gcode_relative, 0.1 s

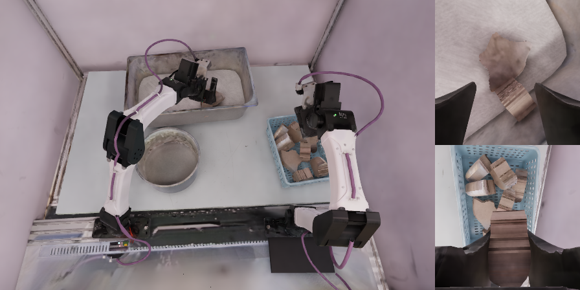R 282 -348 237, 57 -12 -81, 18 -95 27, 36. L 507 13 126, 58 -44 -68, -45 -87 18, 84. Camera -158 -29 966, 46 -1 -89, -1 -100 1

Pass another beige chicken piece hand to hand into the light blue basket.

T1 G91 G1 X0.0 Y0.0 Z0.0 A0.0 B0.0 C0.0 S25.6
T2 G91 G1 X0.0 Y0.0 Z0.0 A0.0 B0.0 C0.0 S84.0
